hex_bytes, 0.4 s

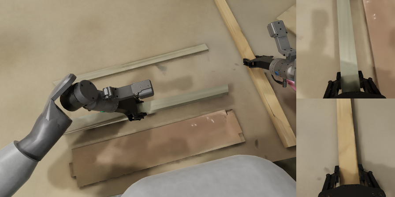R 388 754 459, -17 76 63, 97 1 26, 40. L -21 732 255, 60 79 15, 23 1 -97, 35. Camera 777, 0 93 37, 100 0 0

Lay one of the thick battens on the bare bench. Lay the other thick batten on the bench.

800800800800800800FFF7EE8148B48077FD802FF7
